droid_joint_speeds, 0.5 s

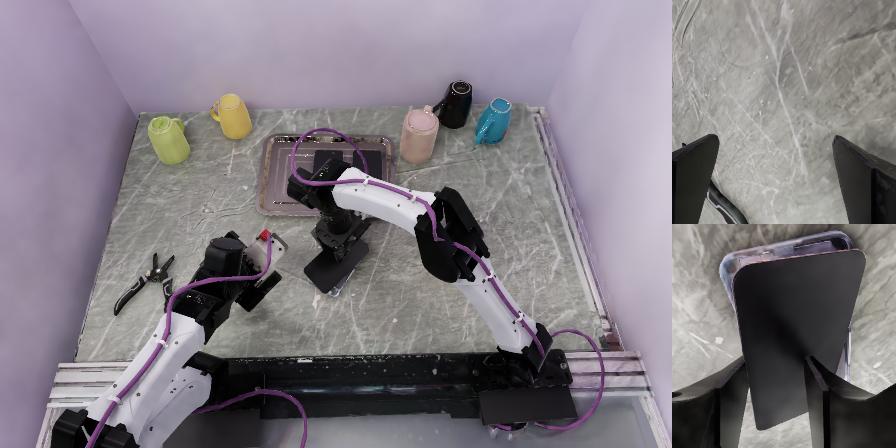R joints 50 138 119 -76 9 96, 289 45 35, 8 -16 -98, -72 -69 5, 41. L joints -22 46 23 -22 -6 31, 231 249 82, 69 -17 -70, -60 -67 -43, 85. Camera -187 61 965, 51 -2 -86, -7 -100 -2

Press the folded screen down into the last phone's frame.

[0.00, -0.10, -0.02, 0.04, 0.00, -0.04, 1.00, 0.00, 0.00, 0.00, 0.00, 0.00, 0.00, 0.00]
